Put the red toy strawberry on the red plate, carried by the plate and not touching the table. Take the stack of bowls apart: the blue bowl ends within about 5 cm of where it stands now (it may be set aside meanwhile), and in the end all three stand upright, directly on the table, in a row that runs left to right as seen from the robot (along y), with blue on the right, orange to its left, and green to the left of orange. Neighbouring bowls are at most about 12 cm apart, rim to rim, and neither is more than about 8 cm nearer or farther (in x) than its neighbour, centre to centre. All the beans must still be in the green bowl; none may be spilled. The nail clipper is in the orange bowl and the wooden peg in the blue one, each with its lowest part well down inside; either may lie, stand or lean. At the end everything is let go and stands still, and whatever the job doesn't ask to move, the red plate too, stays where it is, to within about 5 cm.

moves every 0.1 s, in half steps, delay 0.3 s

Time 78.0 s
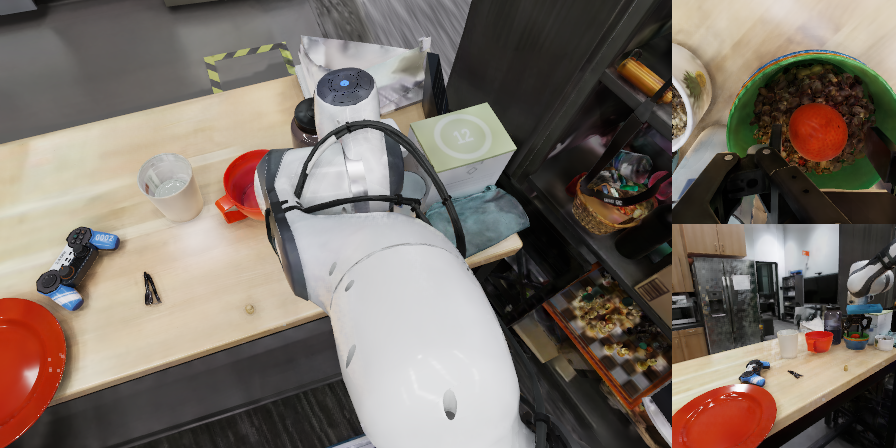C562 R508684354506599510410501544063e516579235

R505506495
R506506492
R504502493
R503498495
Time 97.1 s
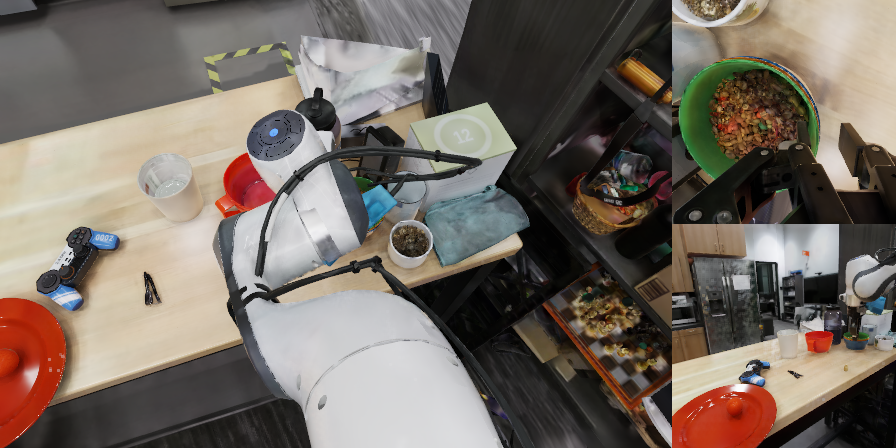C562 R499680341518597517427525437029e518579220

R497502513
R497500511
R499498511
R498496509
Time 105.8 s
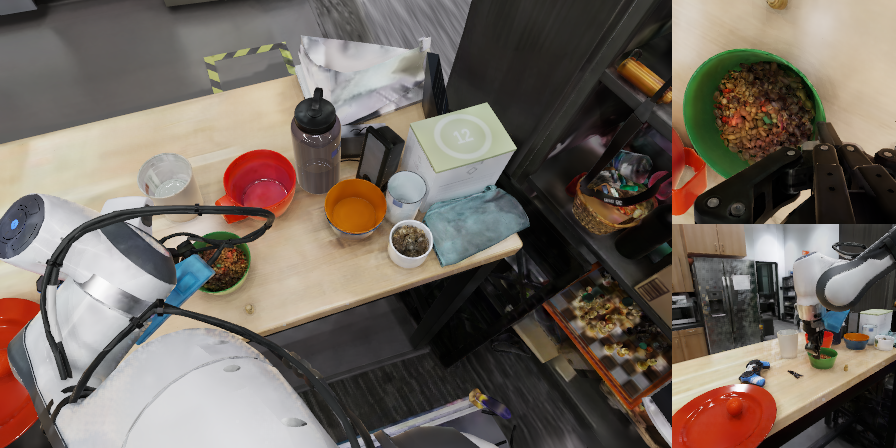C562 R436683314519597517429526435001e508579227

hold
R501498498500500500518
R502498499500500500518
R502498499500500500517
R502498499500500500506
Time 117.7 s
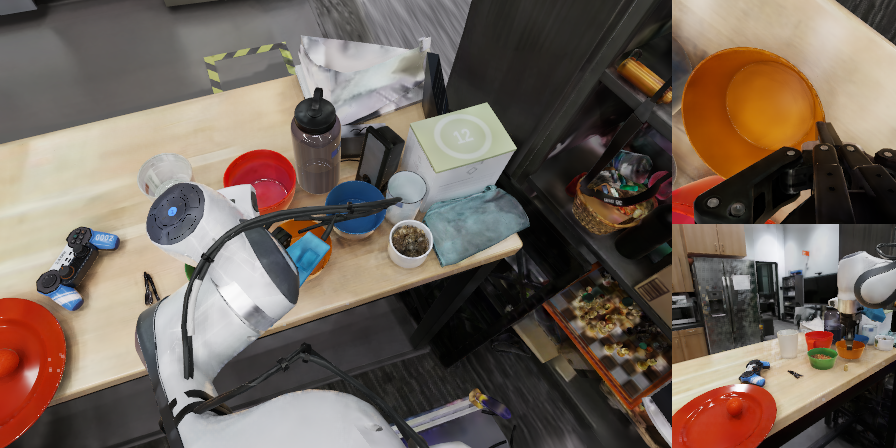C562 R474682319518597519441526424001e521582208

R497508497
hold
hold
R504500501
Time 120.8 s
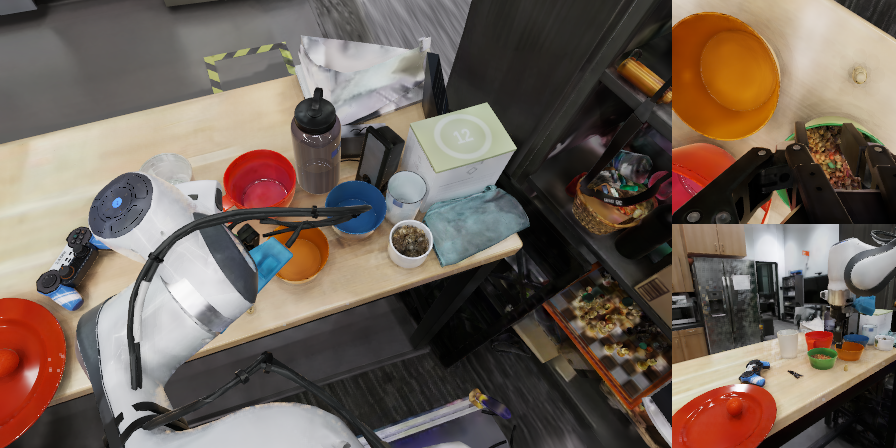C562 R457674315512598516431520431031e518581210

R393514495488526508507
R393514495488526508507
R395516494488526508505
R396526498488526508505
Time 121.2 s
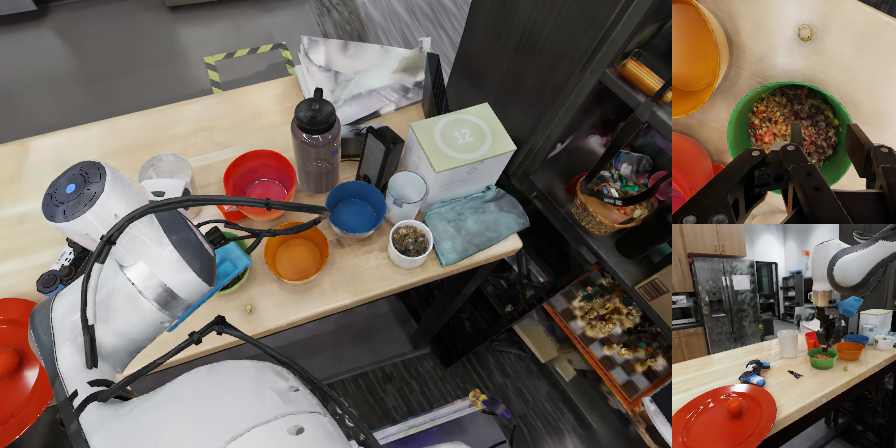C562 R442676314509599511424514437039e513580219

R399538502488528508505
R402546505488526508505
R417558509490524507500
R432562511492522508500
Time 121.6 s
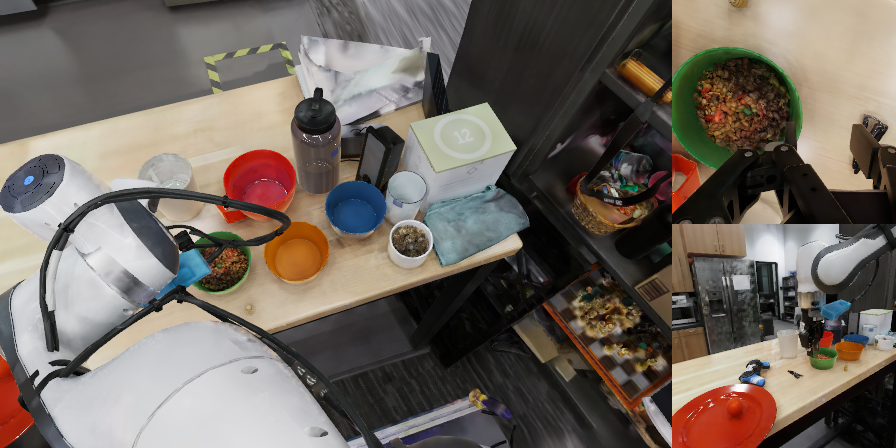C562 R429677313506600506417508445050e509579229

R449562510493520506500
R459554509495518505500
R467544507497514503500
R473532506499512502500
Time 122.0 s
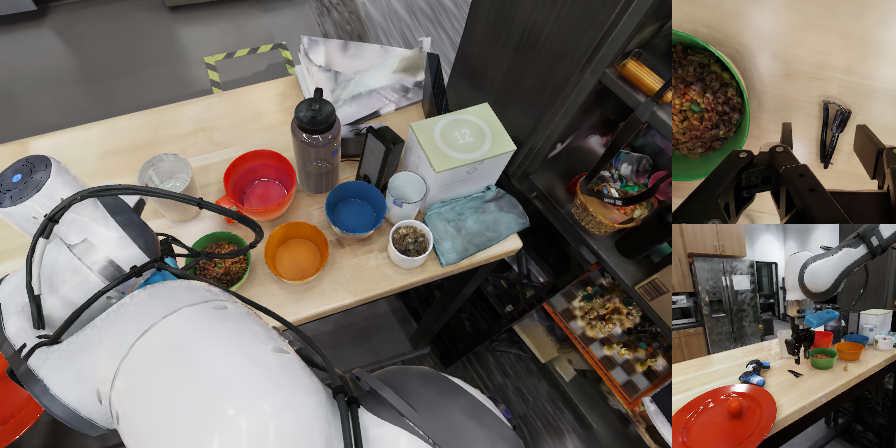C562 R419685313502600502412502452050e505580238

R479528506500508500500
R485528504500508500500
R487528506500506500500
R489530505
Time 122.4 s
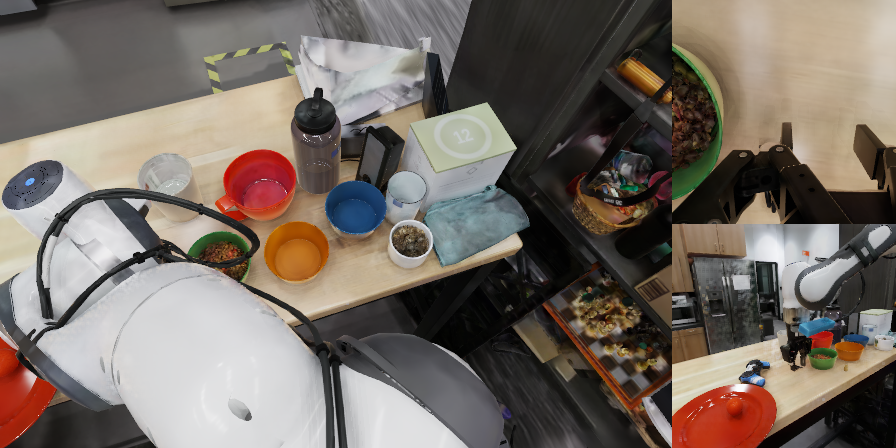C562 R416689313500600500410500456050e503581242

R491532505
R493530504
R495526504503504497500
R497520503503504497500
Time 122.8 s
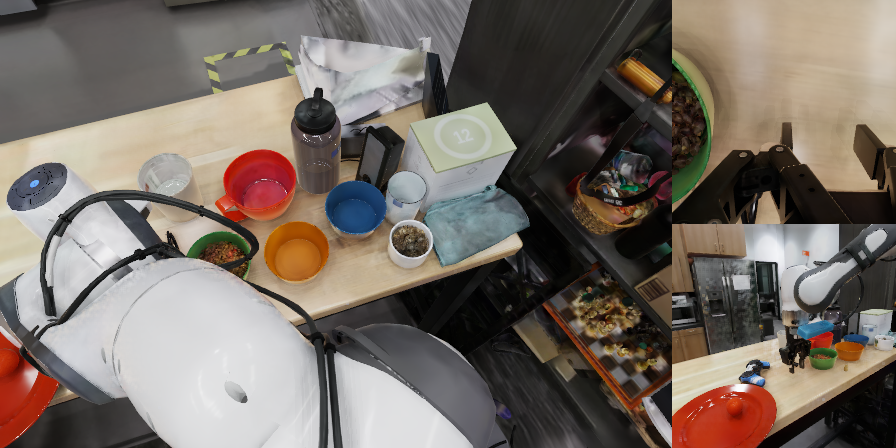C562 R415692314499600499410498456050e502581244

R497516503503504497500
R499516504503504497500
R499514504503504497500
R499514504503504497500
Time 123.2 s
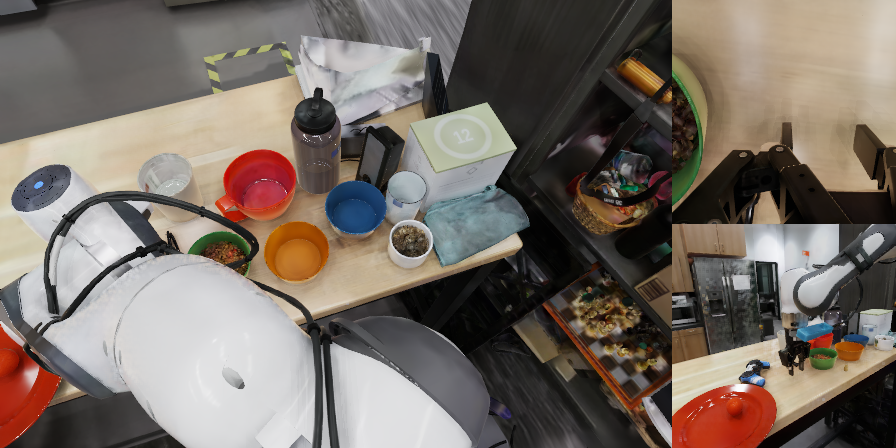C562 R415693313499600498410498456050e502582245

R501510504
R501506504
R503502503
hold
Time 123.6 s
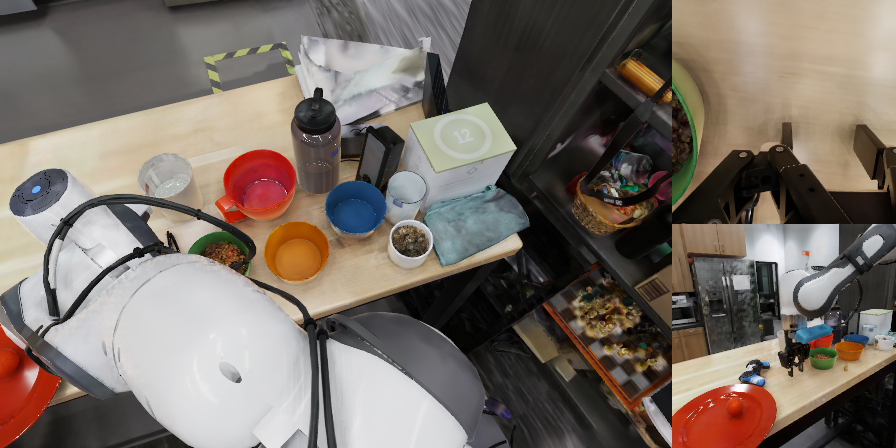C562 R414695314500600499409500458050e501582246

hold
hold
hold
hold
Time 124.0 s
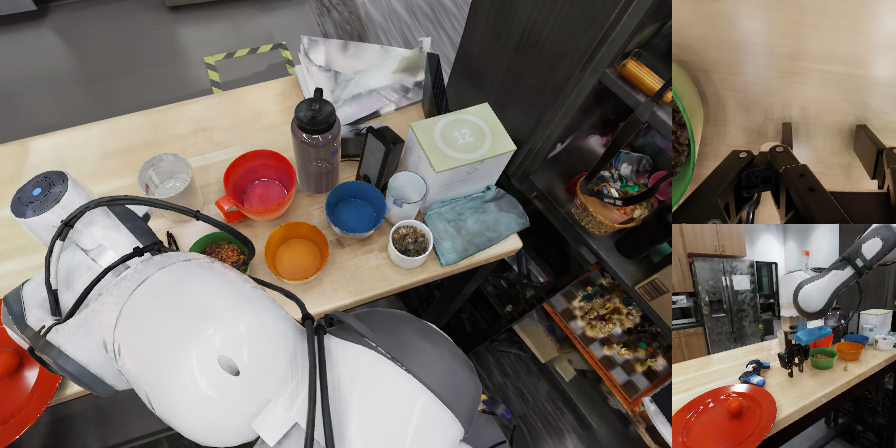C562 R415695314500600500409500458050e501582247

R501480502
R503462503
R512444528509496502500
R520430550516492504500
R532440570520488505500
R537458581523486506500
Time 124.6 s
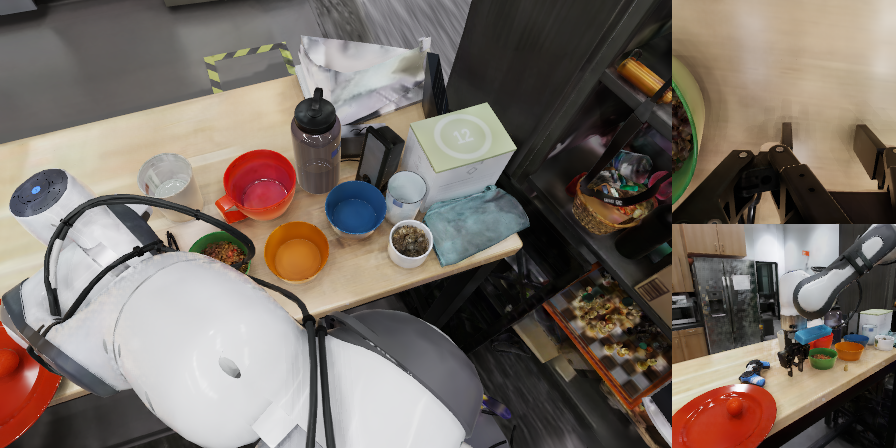C562 R414693316499600501409500459050e502582245

R534476578520488505500
R529506560516488504500
R521524544513488503500
R515534531511490503500
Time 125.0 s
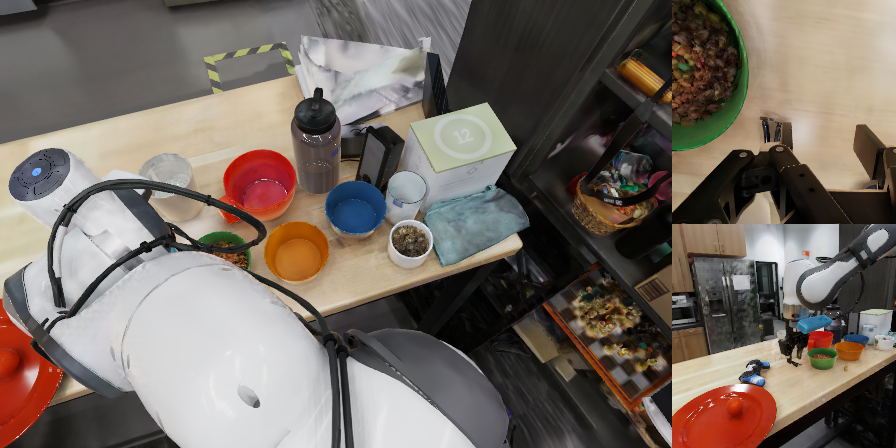C562 R418685327496599512410501456050e504581243

R509534524509490502500
R508532523507492502500
R507522519504492501500
R506520515
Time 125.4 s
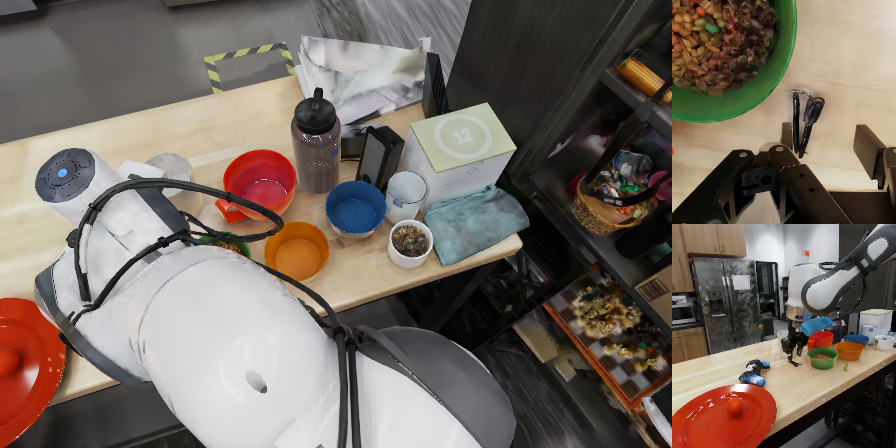C562 R420688333493598519412503454050e504581244

R505518511
R505520509
R505522509
R505522509
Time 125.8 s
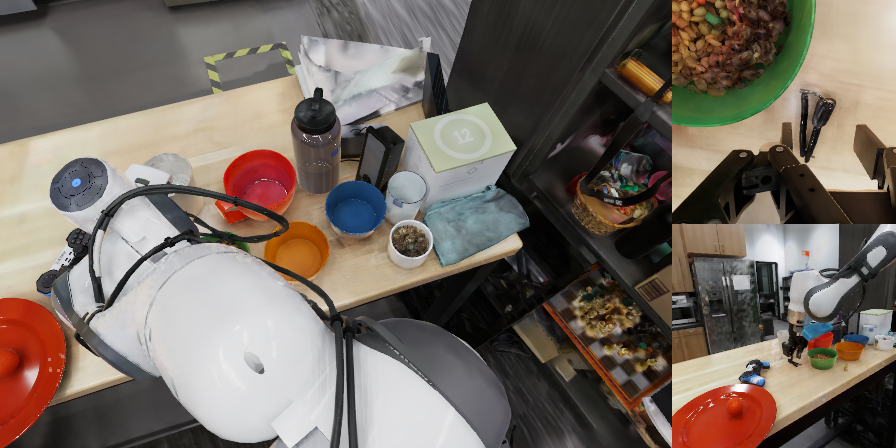C562 R420691334492597521412503452050e503581246

R505518509
R505512509
R504508507
R504504507
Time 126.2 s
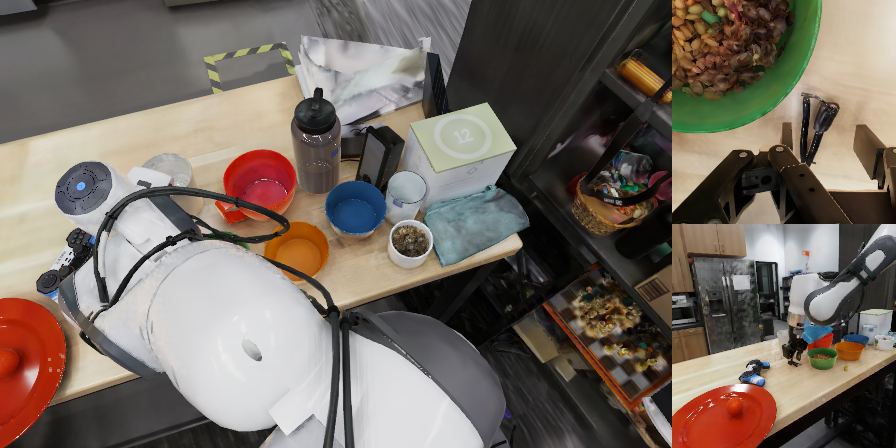C562 R420693335492597521413504451050e503582247

R504502507
R504502507
R504502505
R501502504
R498502501
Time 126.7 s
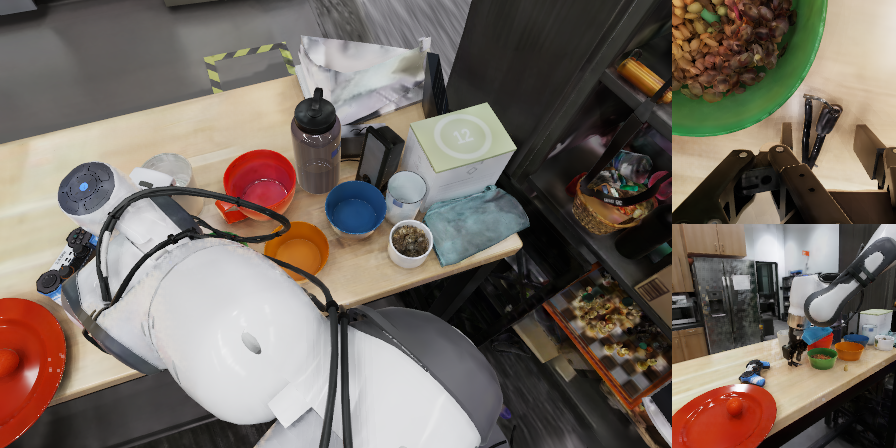C562 R420694335492597521413504451050e503582248

hold
hold
hold
hold
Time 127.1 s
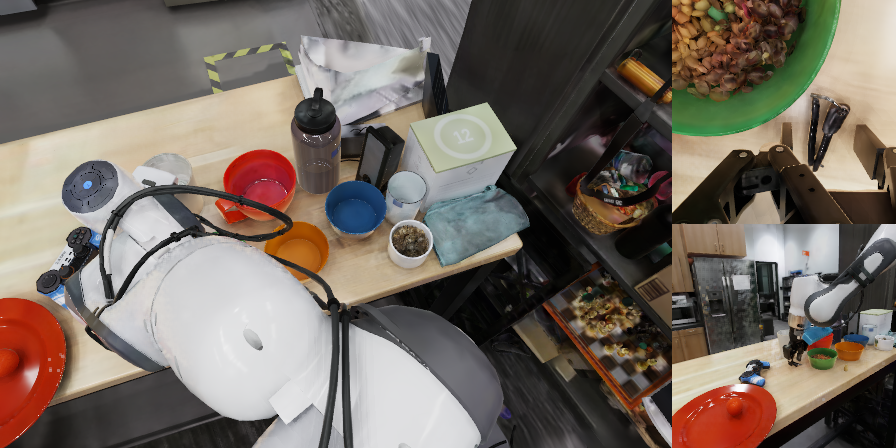C562 R421694336492598521413504451050e503582248

hold
hold
R500498500500502500460
R500498500500502500460
R500500500500502500460
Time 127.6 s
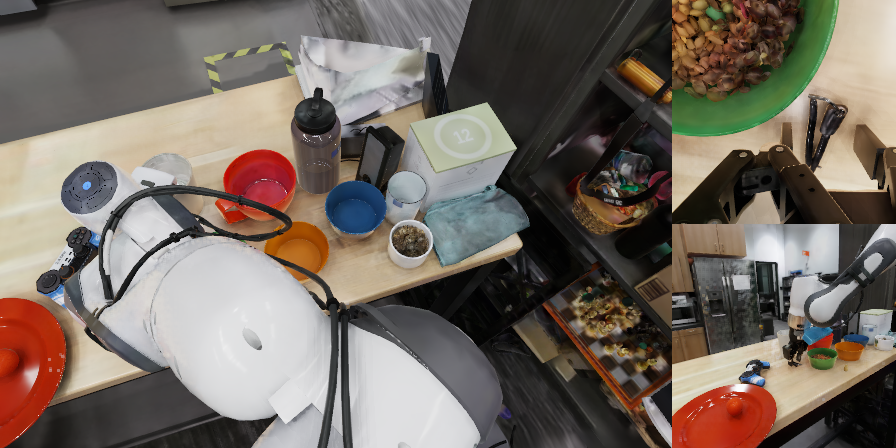C562 R420694336492598521413504450050e503582248

R500500500500502500463
R500500500500502500474
R500500500500502500477
R500500500500502500477
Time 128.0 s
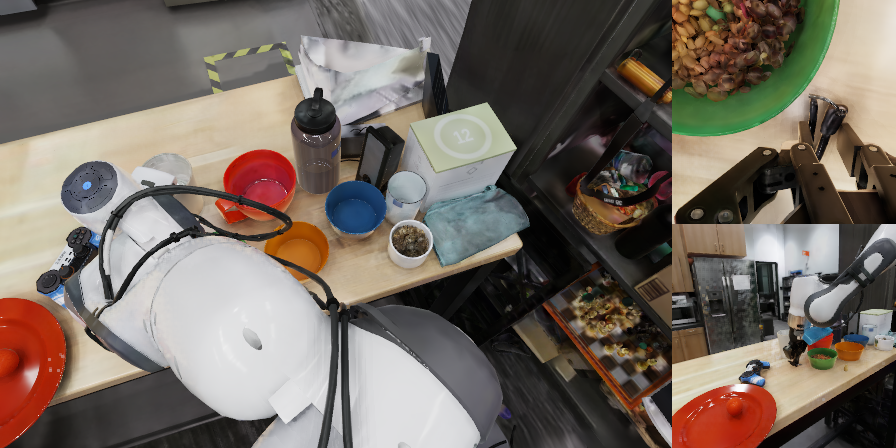C562 R420694336492598521413504450022e503582248

R500500500500502500477
hold
hold
hold
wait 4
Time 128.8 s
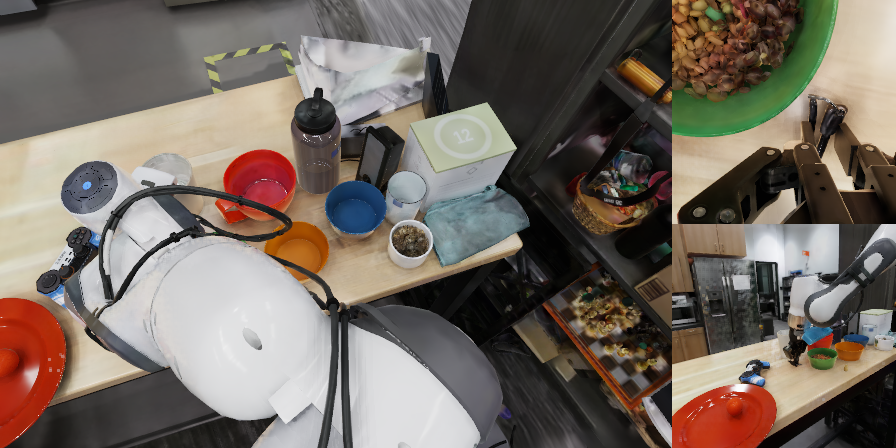C562 R420694336492598521413504451022e503582248

hold
R501480496
R502460491
R507424481498498499490
R515394471
R547388460493498498490
R578396453491496498490
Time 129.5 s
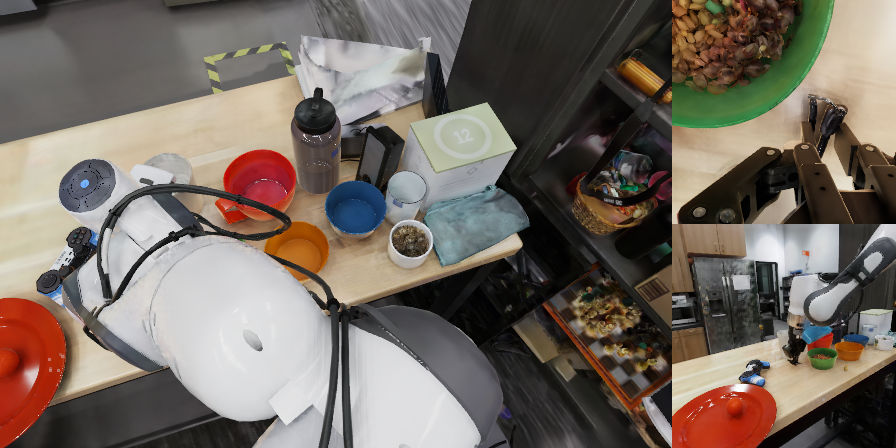C562 R420691337492597522413504452022e504581246

R602430457489496499490
R614460464492496500490
R611486465492494502490
R609500467492494502490
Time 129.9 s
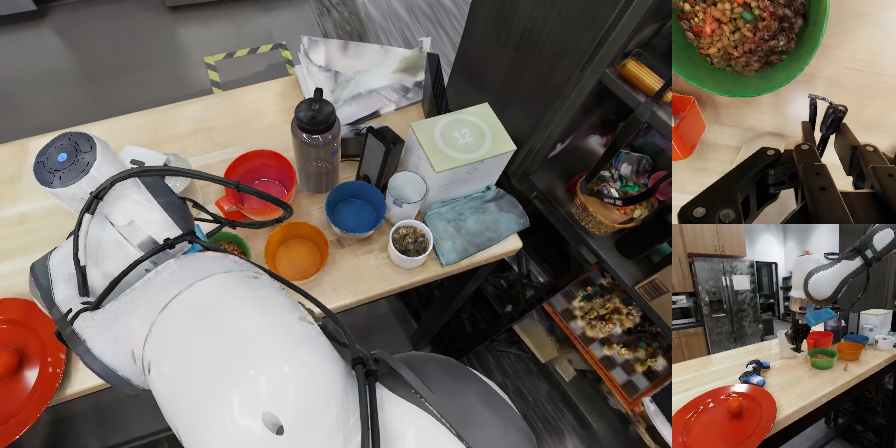C562 R427676334494598520412504453022e507580237

R607506468492494502490
R603504469492494502490
R604504471492494502490
R604502471492496502490
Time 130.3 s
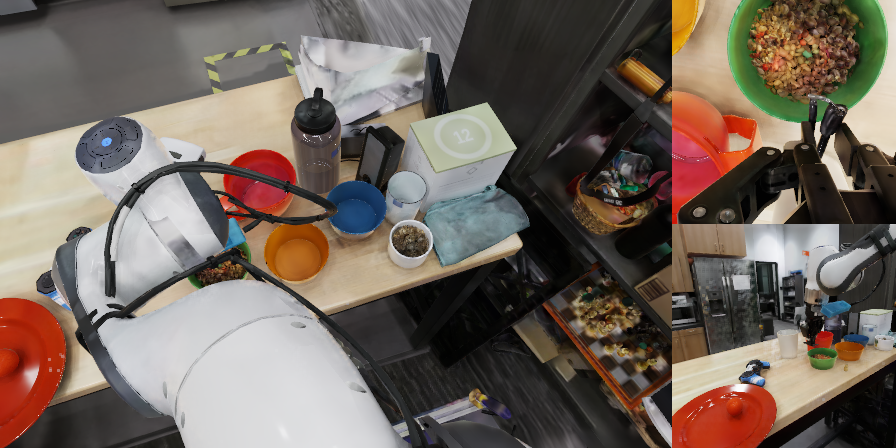C562 R442675333495598517412504452022e512579228

R598502472493496504490
R598502472493494504490
R598500472493494506490
R594500471493494506490
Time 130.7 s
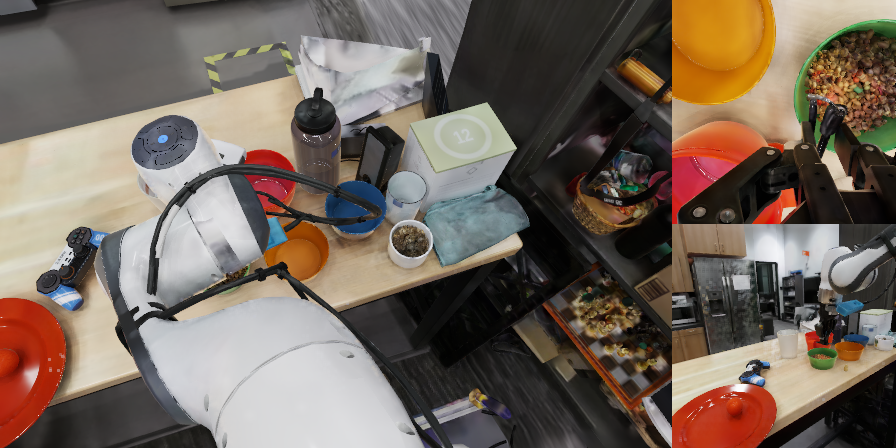C562 R457676332497599515412505453022e515579222

R592510472491494507490
R590520473491494507490
R580526473491494507490
R554540477493494506490
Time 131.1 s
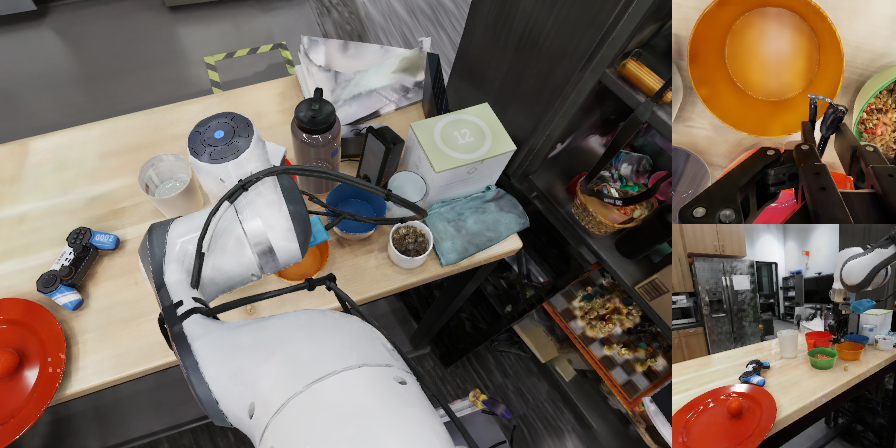C562 R471676332498599513412504452022e518580218

R529546479495494505490
R512548484497494505490
R504546491500494506490
R501542496500494506490
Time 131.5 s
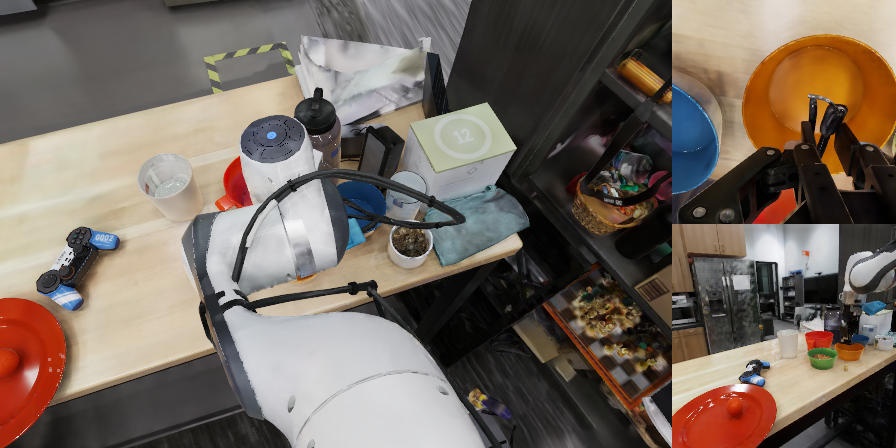C562 R482681331498600509412503452022e519580217

R501534498500494506490
R499528498500496506490
R499526498500496506490
R498526499500496506490
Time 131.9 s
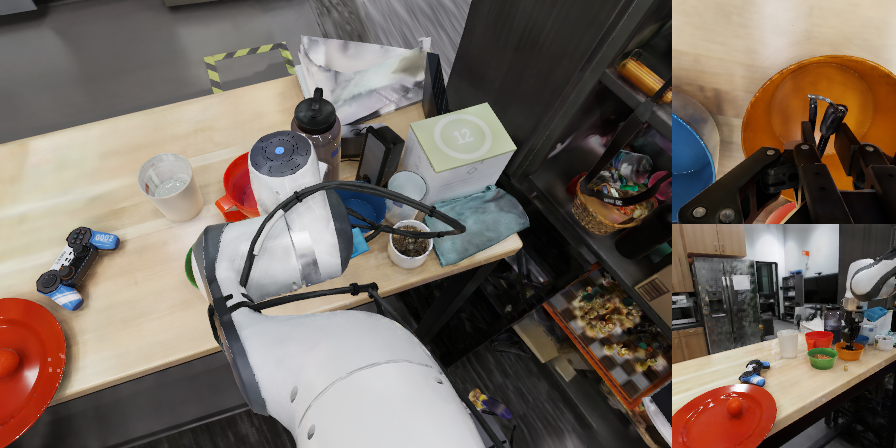C562 R483687330498600509412502452022e519580218

R498526499500496506490
R498526499500496506490
R497520497500496506490
R499514496502496506490
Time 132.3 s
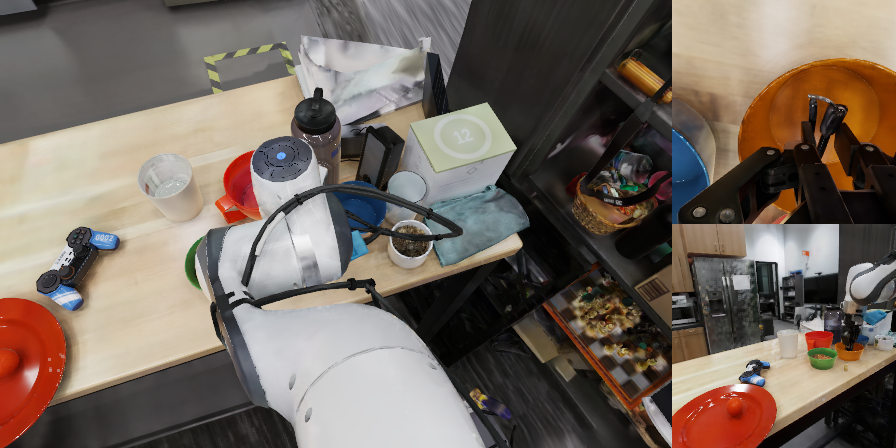C562 R482690330498600508412502452022e518579220

R499508496502496506490
R498506494502496506490
R498506494502496506490
R498506494502496506490
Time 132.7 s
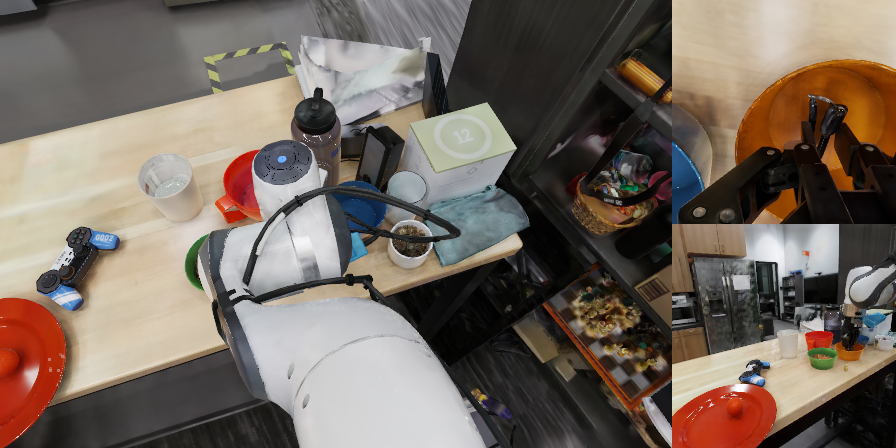C562 R482692331498600508412502452022e518579221

R498504494500496506490
R500500494
R501498496
R501498496
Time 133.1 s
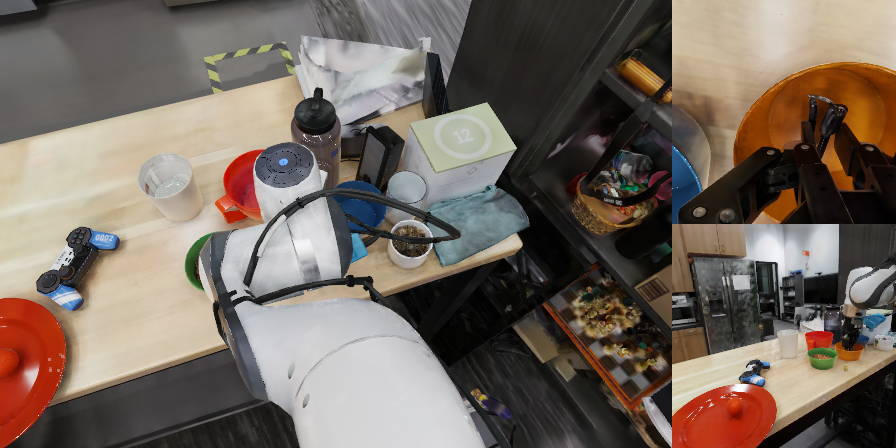C562 R482692331497600509413501451022e518579221

R499498496
R499498496
hold
hold
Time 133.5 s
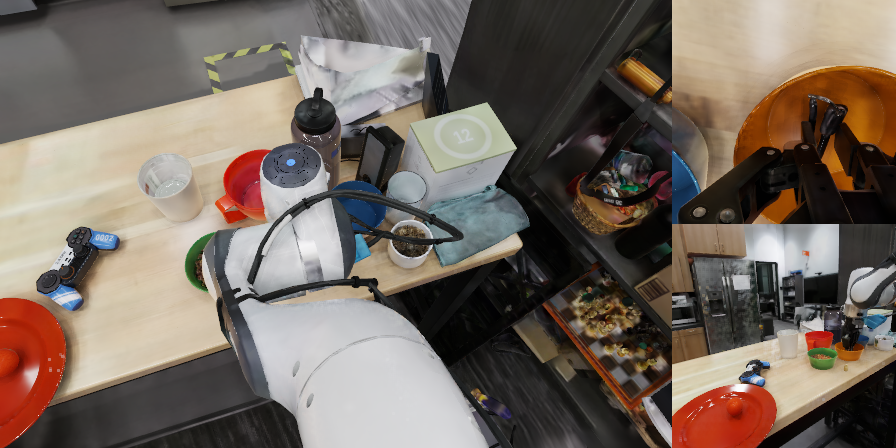C562 R482692330495600508413500450022e518579221

hold
hold
hold
hold
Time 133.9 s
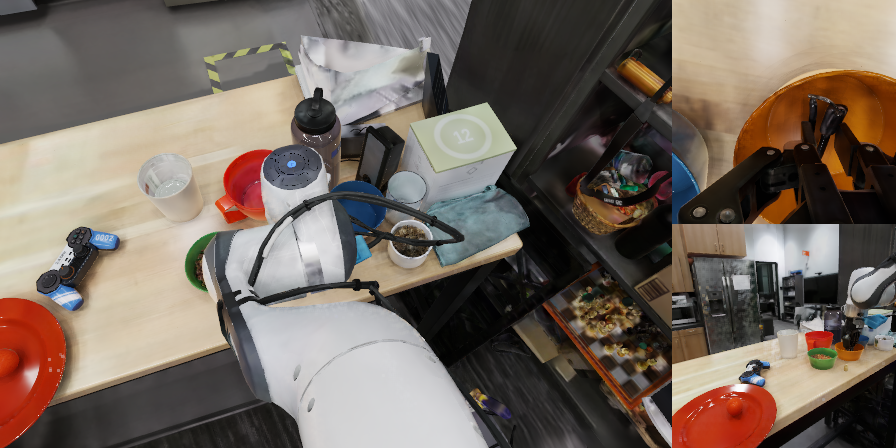C562 R483692330495600509413500450022e519579221

R498500501500500500514
R498500501500500500511
R498500501500500500511
hold
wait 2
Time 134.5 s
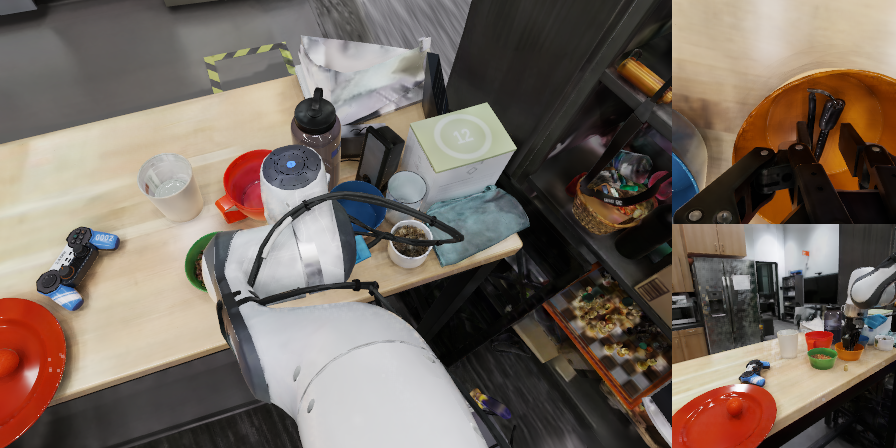C562 R482692330495600509413500450033e519579220

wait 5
R502482499
R501462498
R499428490
R499398482
R480410460495498497500
R460434441493496496500
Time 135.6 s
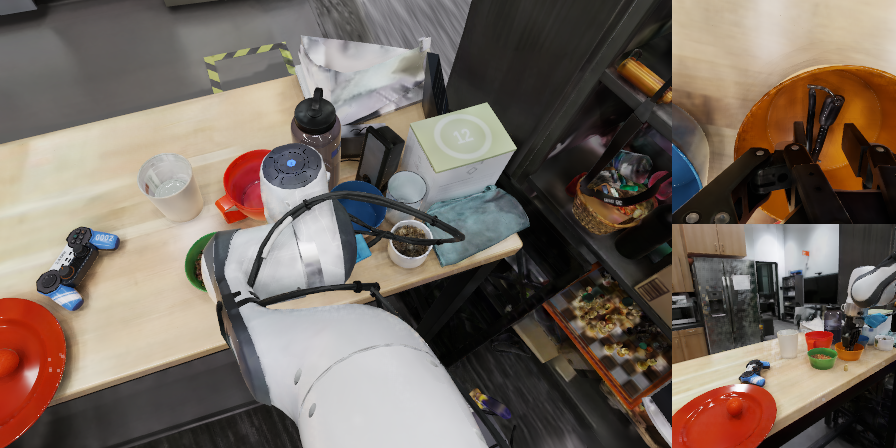C562 R482689330495599509413500450033e519580218

R454464434492498494500
R447488430492498494505
R444502426492500494505
R447508430492500494500
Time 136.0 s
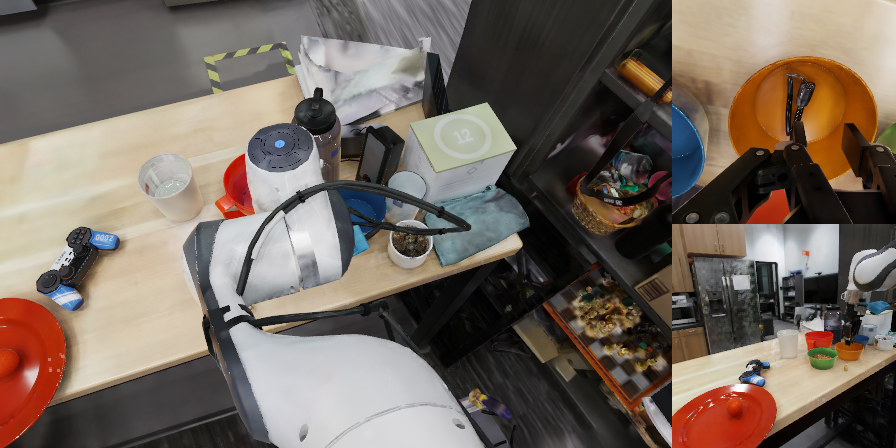C562 R478678324494600508415499447033e522581211

R450520427492500492500
R452526424492500492500
R458528431493500491500
R470540446493502491500
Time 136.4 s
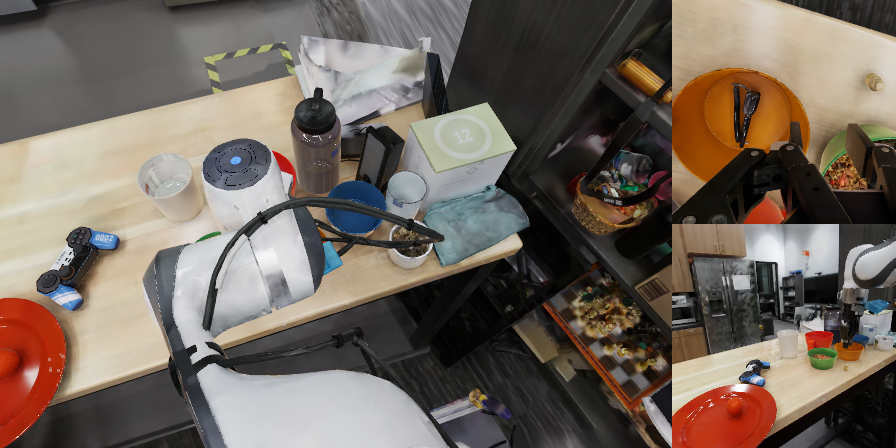C562 R468678315495600505416499445038e523582208

R485546463496502493500
R495550476496502495500
R497548488497504497500
R494546493
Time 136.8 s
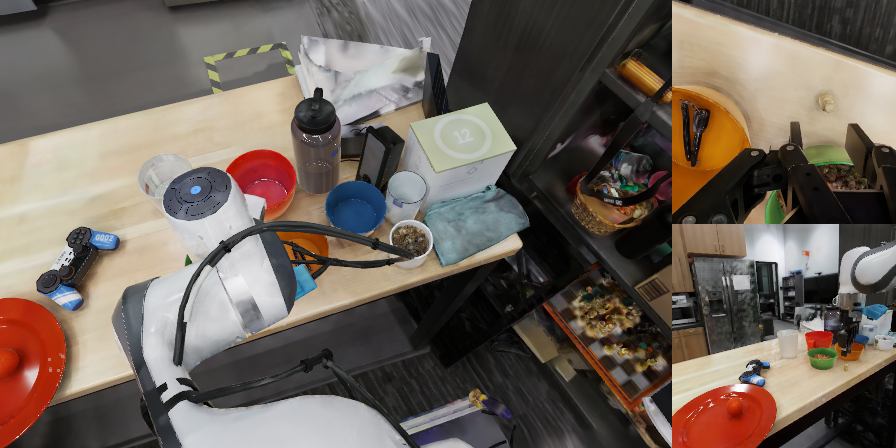C562 R462682306498600501418499443038e523582207

R493536496
R493532498
R494528500
R496528499
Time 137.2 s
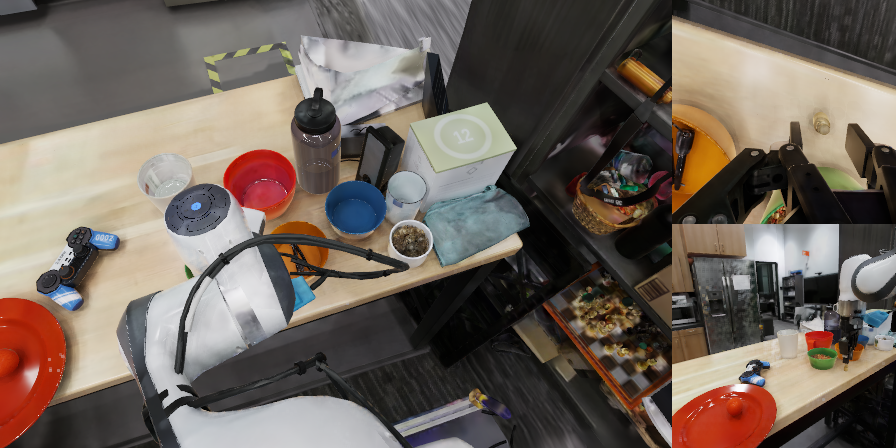C562 R462688305498600500418499443038e522582208

R496530499
R496530499
R496524499
R496518499
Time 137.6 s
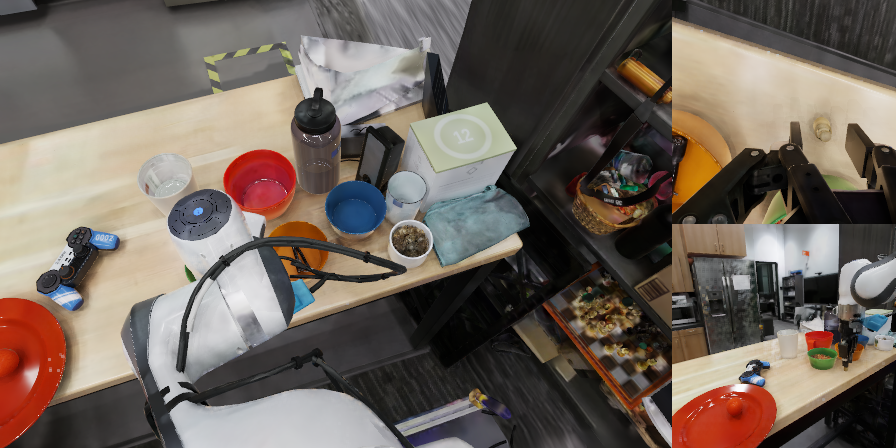C562 R462690305498600500418499443038e522582209

R496514499
R496512499
R498510499
R498506501
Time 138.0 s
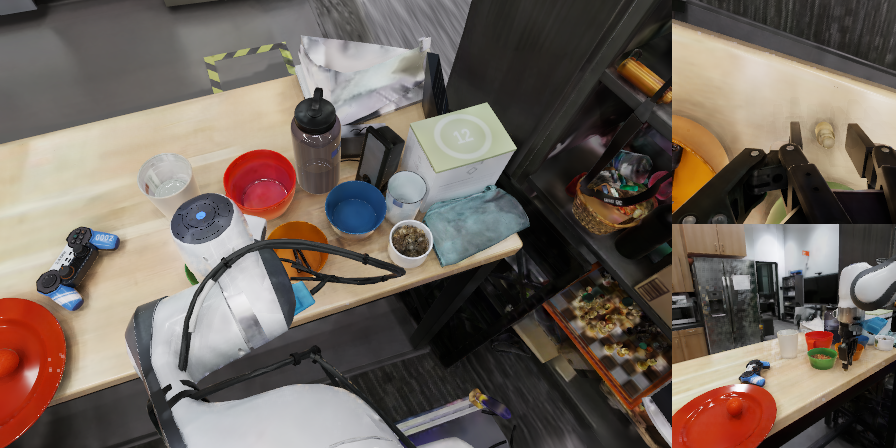C562 R462692305499600500417499444038e521581211

hold
hold
R503500503
R503498503
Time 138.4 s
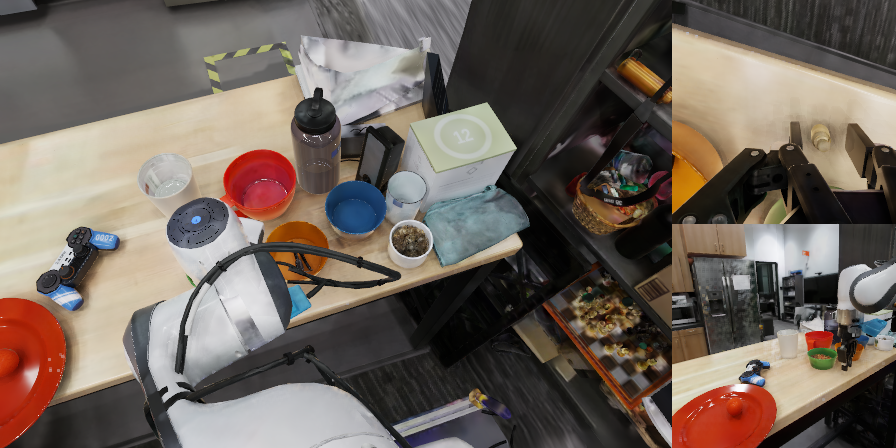C562 R461693304499600500417499445038e521581211

hold
hold
hold
hold
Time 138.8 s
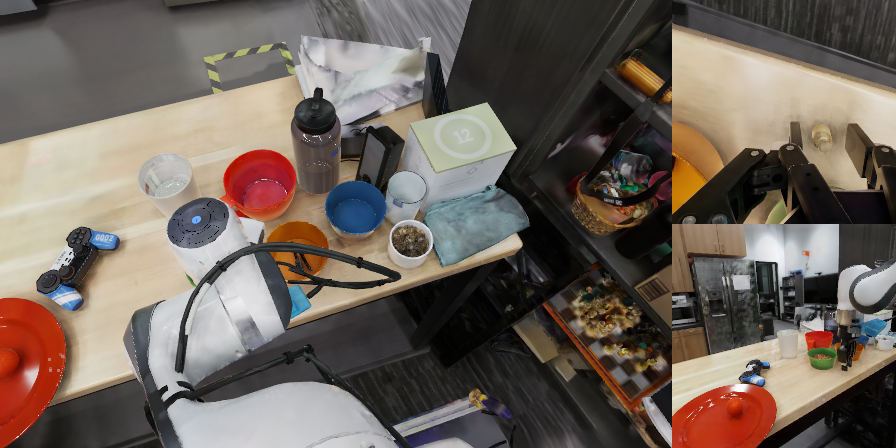C562 R461693305499600500416499445038e520581211

R500498500499498498461
R500498500499498498461
R500498500499498498464
R502498501499498498475
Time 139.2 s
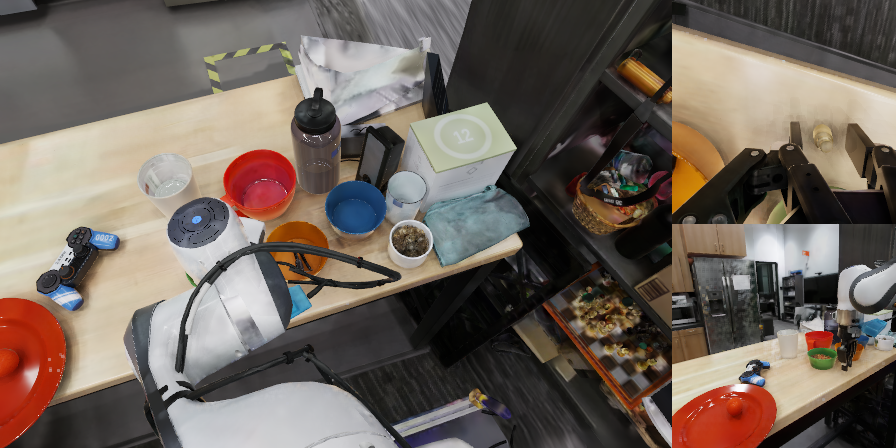C562 R461694305499600500416500445035e520581211

R502498501499498498485
R502498501499498498488
R502498501499498498488
R502500501499498498488
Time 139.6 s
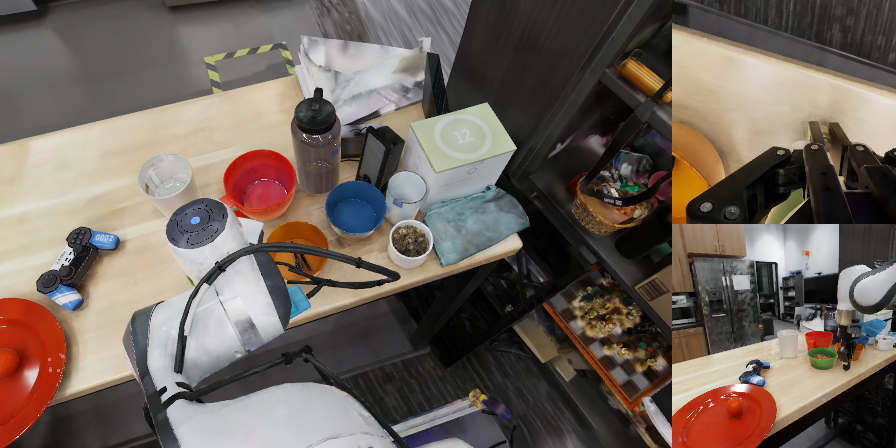C562 R461693305500600500417500445012e520581211

hold
hold
hold
hold
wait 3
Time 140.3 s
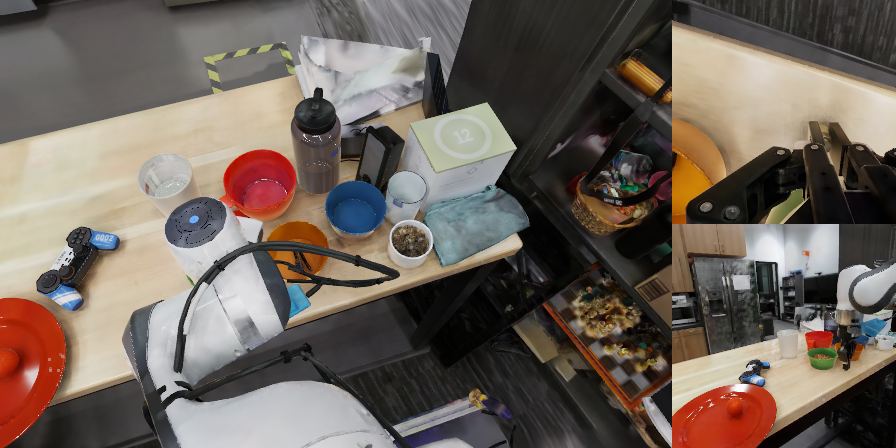C562 R461693305500600500417500444012e520581211

hold
R502478501
R505458503
R523432516505514503490
R542414530510526507490
R561416541513536509490
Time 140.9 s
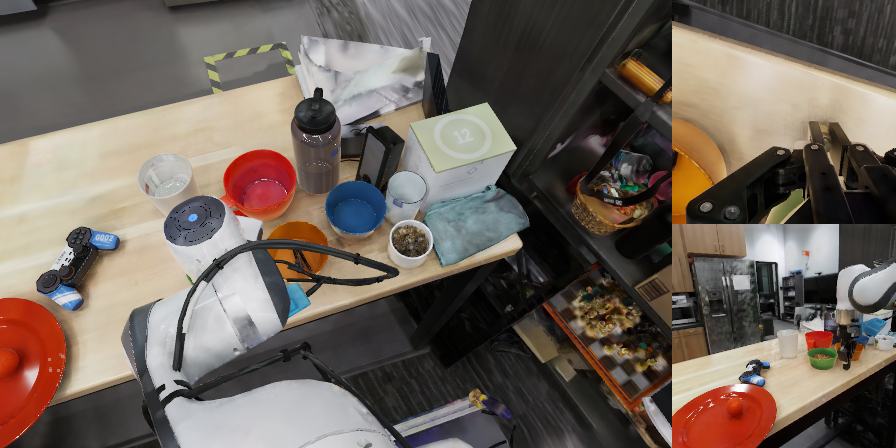C562 R461692305501600499417500444012e520581211

R571426544515540508490
R565444540514538506490
R564462542514538504490
R564474549514540504490
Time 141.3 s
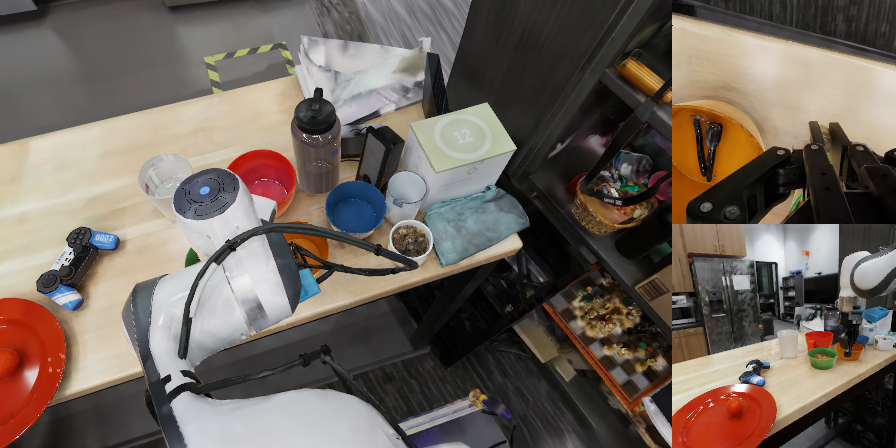C562 R468681312498600504411500454012e521583206

R557482548512536505490
R556490559514536506490
R556496565516538506490
R554500566516536506490
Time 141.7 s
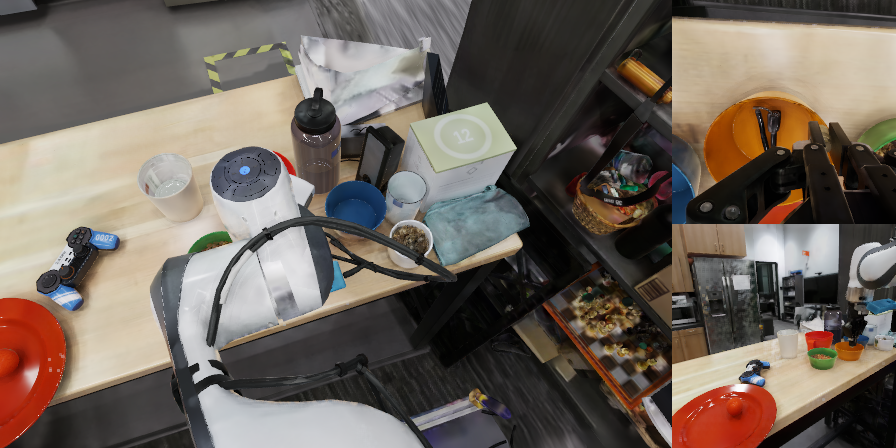C562 R478676318498600509405501470012e520584203

R557506569516536504490
R559510571516538504490
R557510569514536504490
R557510569516538504490
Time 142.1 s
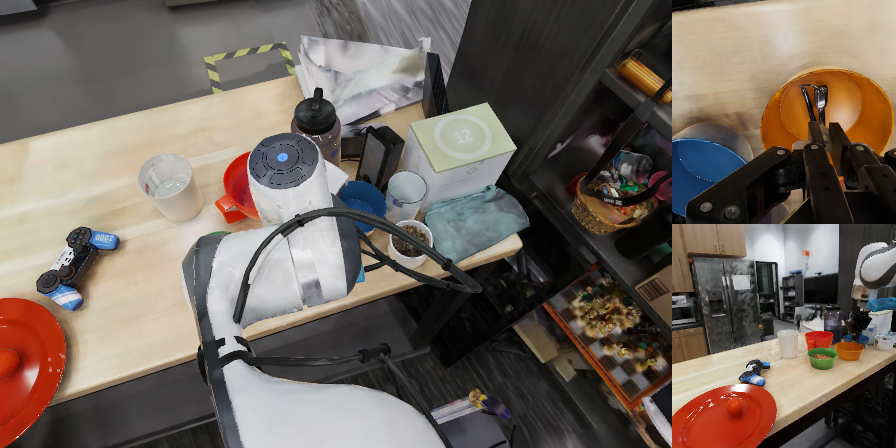C562 R488674327499599516401501485012e518583204

R560508572515538502490
R557506569515536502490
R555518570515538502490
R553530570517542501490
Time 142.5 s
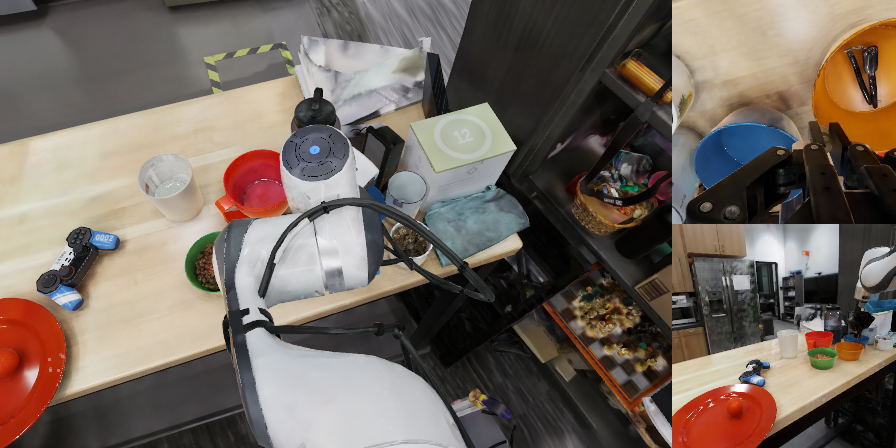C562 R498676337502597523400502502012e515582208

R539532558515536502490
R522542548511528501490
R508546537509520502490
R503546532509516502490
